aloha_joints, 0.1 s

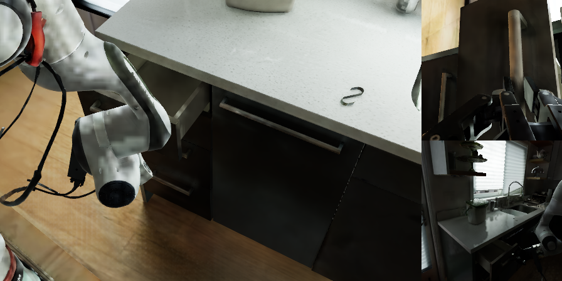R joints -1 15 -4 -156 124 119 -63, 450 117 -74, 61 67 -42, 51 8 85, 15. Camera -10 -518 783, 50 38 -78, 60 -80 0
[-0.011, 0.256, -0.076, -2.727, 2.161, 2.084, -1.100, 0.18]

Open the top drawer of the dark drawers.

[-0.021, 0.243, -0.085, -2.772, 2.153, 2.061, -1.133, 0.05]
